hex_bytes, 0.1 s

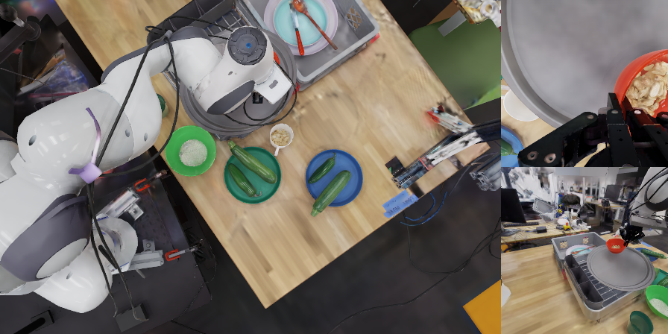R 21 926 288, 8 99 11, 0 -11 99, 5. Camera 1140, 0 100 7, 100 0 0

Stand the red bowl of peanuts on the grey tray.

8077F7841800800800FFF
